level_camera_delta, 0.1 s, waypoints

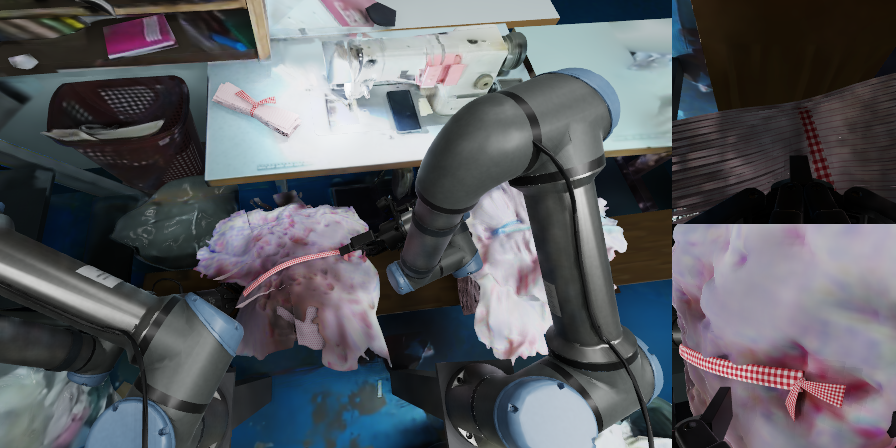R 52 842 260, -84 47 -26, 45 88 13, 88. L -209 944 165, 67 69 27, -26 -12 96, 0. Camera 792, 3 92 38, 100 -3 0

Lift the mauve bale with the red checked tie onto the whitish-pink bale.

R502495498501499500500 L507495500500500499501
